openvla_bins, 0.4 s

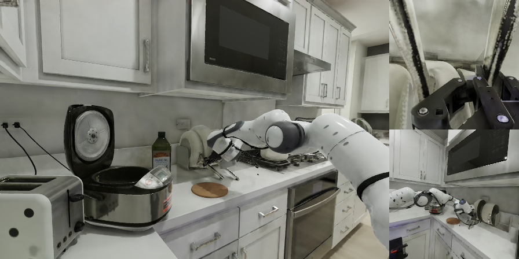R 68 222 1210, -52 59 62, -75 4 -66, 12. Camera 385, 2 -100 -8

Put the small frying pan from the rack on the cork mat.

135 83 118 128 128 128 0
